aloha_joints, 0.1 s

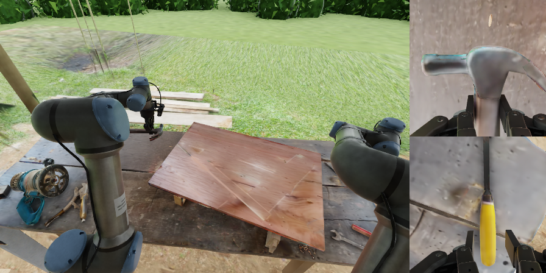R joints -115 -132 -69 -70 90 -55, 627 -737 87, 0 0 -100, 50 -86 0, 37. L joints -75 -117 -85 -68 90 93, 666 351 140, -1 0 -100, -98 -20 0, 29. Camera -113 -142 844, 74 16 -65, 22 -98 0
[-1.310, -2.038, -1.482, -1.193, 1.571, 1.622, 0.33, -2.001, -2.306, -1.196, -1.217, 1.578, -0.967, 0.42]

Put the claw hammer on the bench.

[-1.194, -2.008, -1.541, -1.161, 1.572, 1.501, 0.00, -2.001, -2.306, -1.196, -1.217, 1.578, -0.967, 0.43]
